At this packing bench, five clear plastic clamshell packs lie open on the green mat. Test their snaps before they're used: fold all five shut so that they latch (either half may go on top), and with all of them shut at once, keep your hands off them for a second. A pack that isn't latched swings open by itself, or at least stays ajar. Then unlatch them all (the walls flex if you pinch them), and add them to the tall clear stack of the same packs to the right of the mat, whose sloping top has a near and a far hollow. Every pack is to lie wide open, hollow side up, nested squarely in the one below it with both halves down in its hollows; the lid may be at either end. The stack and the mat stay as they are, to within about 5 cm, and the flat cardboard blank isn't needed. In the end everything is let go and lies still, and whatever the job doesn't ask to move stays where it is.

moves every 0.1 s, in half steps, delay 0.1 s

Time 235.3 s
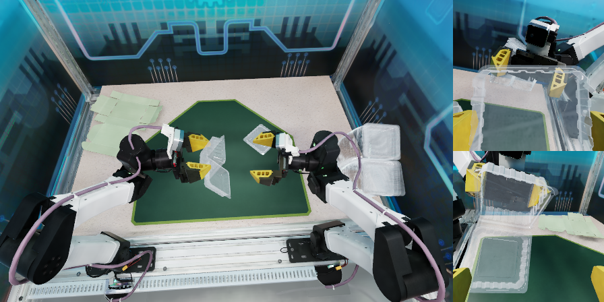C559 R525650337401504513512490599093 L497643333600495508506480402082

R473420550513494519469 L511464521373504474490
R461414550517488521488 L511458523369504474490
R450428531517486519494 L513454521379504475490
R447446517515490517500 L513452523389504475490
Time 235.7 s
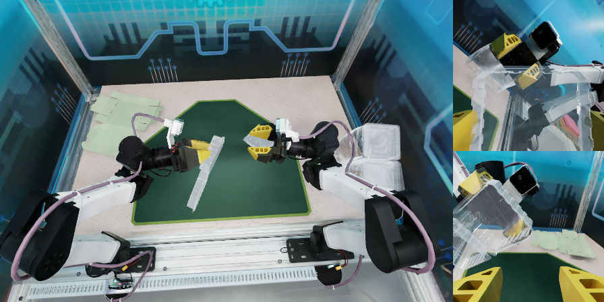C559 R522640344401494509510484598043 L498639335599489513500423437082

R451460509509494515500 L511452519415502479490
R459470514505500512500 L509458515437502484490
R476476525502508508500 L506466508463502490490
R490480529498512506500 L506472504480502495490
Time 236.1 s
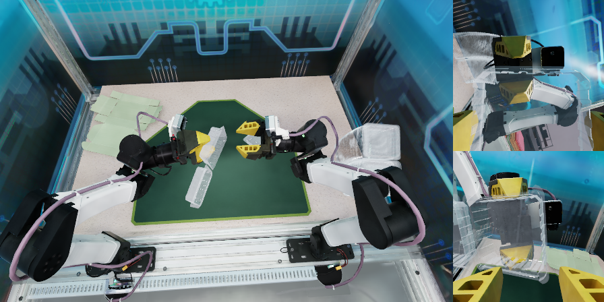C559 R514637342401489497500477597043 L498636338597486518491404475082

R498482530496514506500 L506476502492502498490
R498486530494514504500 L506478502
R498490530492514504500 L506478500
R498490530492514504500 L506478500
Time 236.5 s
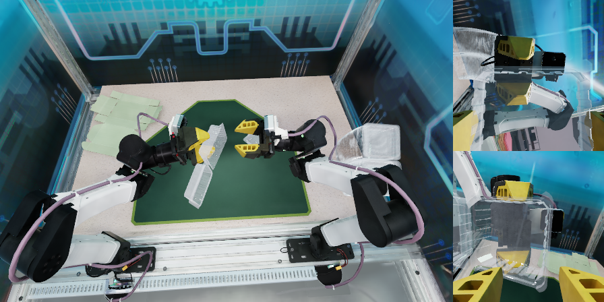C559 R513635342401487497501475597043 L498635338597486519489402483082

R498494526492512502500 L506482500
R499500520490508501500 L504490500
R499506512490504499500
R500506506492502500500
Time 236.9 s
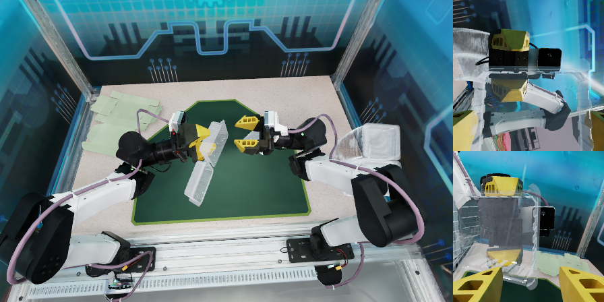C559 R513634345401486502506476597043 L499632338597485518488402482082

R500504502
hold
hold
hold
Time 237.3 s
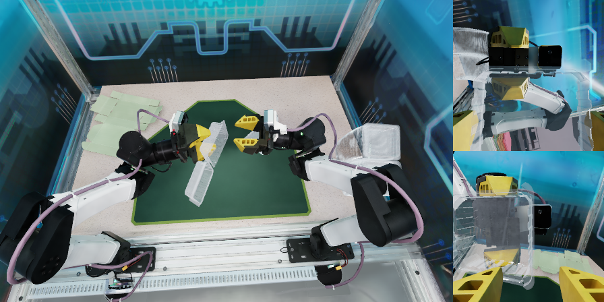C559 R513634346401486504507479598043 L499633339597486518489402482082

hold
hold
hold
R482498497
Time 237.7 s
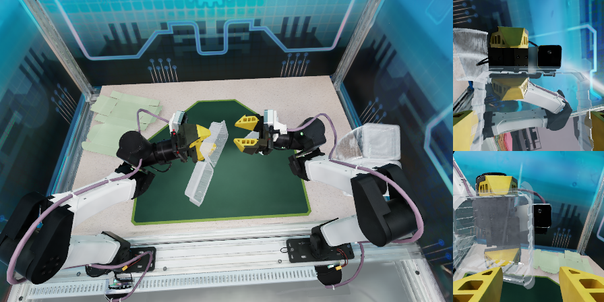C559 R513634346401486504507479598043 L499632339597486518489402482082

R462496498
R448492501
R445490509
R465496514506506498500
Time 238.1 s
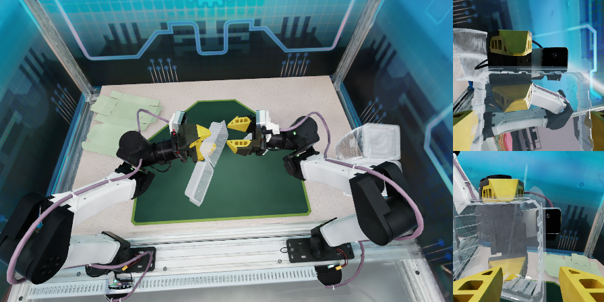C559 R507633344401486501503481598043 L499632339597486518489402482082

R483500515506508498500
R497502514506506498500
R500500508506504500500
R500498506506504500500
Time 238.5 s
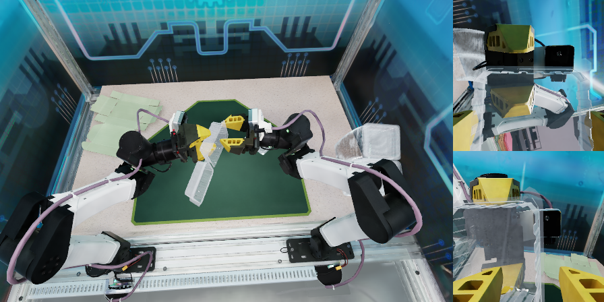C559 R503633345401487502504481598043 L499632339597486518489402482082

R500498506506504500500
R500496504506502500500
R500496502
hold
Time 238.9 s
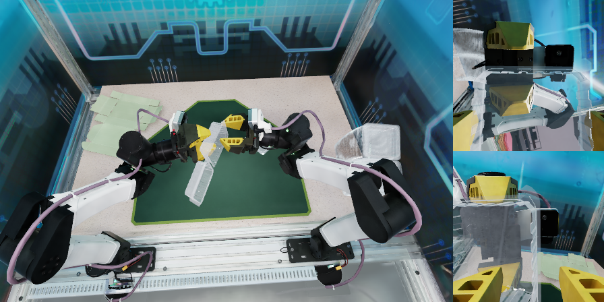C559 R503633346401487503506480598043 L499632339597486518489402482082

hold
hold
hold
R502500500500500500460
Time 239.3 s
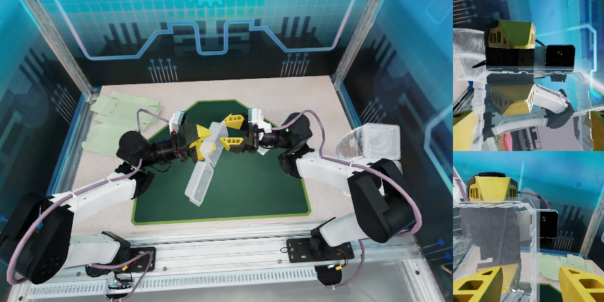C559 R503633346401486503506479598043 L499632339597486518489402482082

R500500500500500500460
R500500500500500500481
R500502496
R500502494
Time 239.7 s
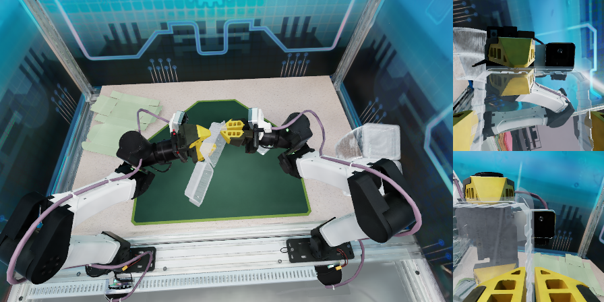C559 R503633347401486504507478597005 L499632338597486518489402482082

R500502494
R500502496
R500502496
R500502496
R500502496
L500500500500500500514
L500500500500500500511
L500500500500500500508
hold
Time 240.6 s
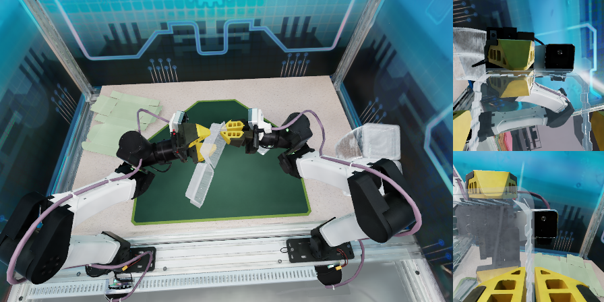C559 R503633346401487503506478597005 L499632338597486518489402481092

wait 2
R502500500 L490502499500496500500
L482504497
R524504499 L450510491502484500500
R546508499 L421520485502476500500
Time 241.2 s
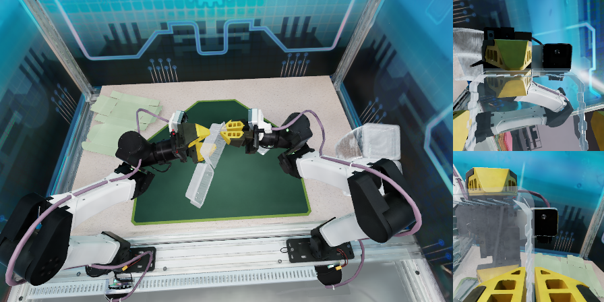C559 R503633346401486502505478597005 L499632338597485518488403480092

R577510513492510496496 L427520488500478500500
R601500524488520493496 L456522495498486500500
R622484533479538489496 L493536516494492506500
R634488542465552482496 L508546533489492511500
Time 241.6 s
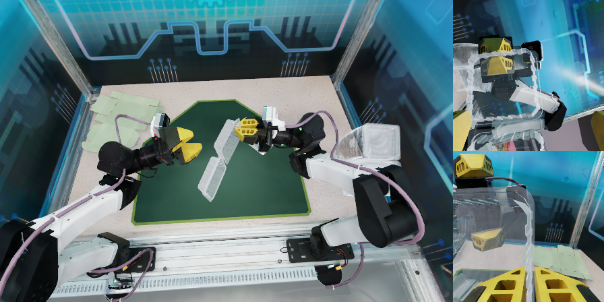C559 R513635350401488509512480597005 L490628335595481526488404473092

R642510541449562481496 L531552576495484522500
R644528541439566482496 L555552614500478530500
R654534533431576488496 L576556641506474540500
R665532520426584492496 L583568647507470549500
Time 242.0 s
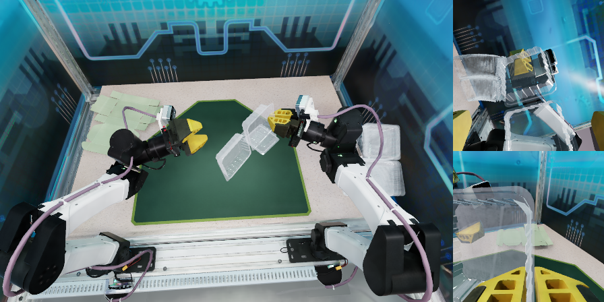C559 R539630357410500545545496589005 L495630346594486530496405469092

R673532494422592501496 L591594648512470561500
R676534477419596511496 L597618646514472573500
R669538450416600525496 L600644630517476585500
R664540432418602537496 L597662616518482595500
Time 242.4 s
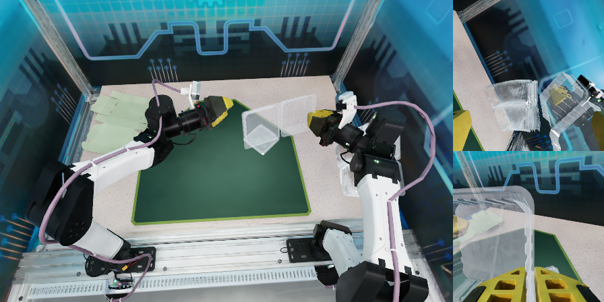C559 R569631359443520579582521554005 L513633368591502541521412458092

R647534415425604552496 L591676592520490603500
R634528406434604560496 L583682577521498609500
R616522399446604567496 L571692546525510620500
R607516394456604569496 L561698522526520628500
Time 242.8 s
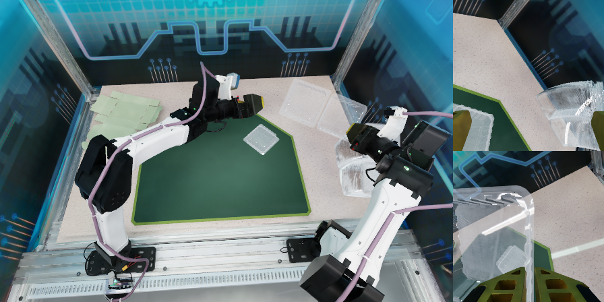C559 R596634349486542590587549491005 L532647384582530548555436446092

R599510384469614578496 L544704499526528632500
R598506374481624583496 L531706486524534634500
R577508390489610577496 L505700486510524605500
R555508413494590568496 L483692491500514574500
